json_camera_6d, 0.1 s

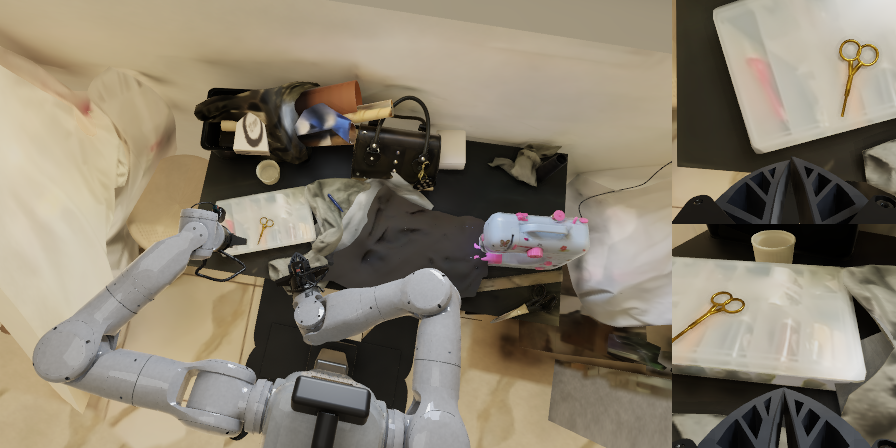R -117 101 1175, -24 -62 75, 96 -28 7, 0. L -308 49 1093, -3 11 99, 99 10 2, 11. Camera 1248, 0 -24 -97
{"right": {"position": [-0.117, 0.101, 1.175], "rotation": [-0.169, -0.735, -0.657, 0.956, -0.284, 0.071], "gripper": 0.000}, "left": {"position": [-0.308, 0.049, 1.093], "rotation": [0.100, -0.989, 0.111, 0.994, 0.103, 0.020], "gripper": 0.011}}

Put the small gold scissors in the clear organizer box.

{"right": {"position": [-0.117, 0.101, 1.174], "rotation": [-0.170, -0.735, -0.656, 0.957, -0.283, 0.070], "gripper": 0.000}, "left": {"position": [-0.308, 0.049, 1.093], "rotation": [0.100, -0.989, 0.111, 0.994, 0.103, 0.021], "gripper": 0.011}}
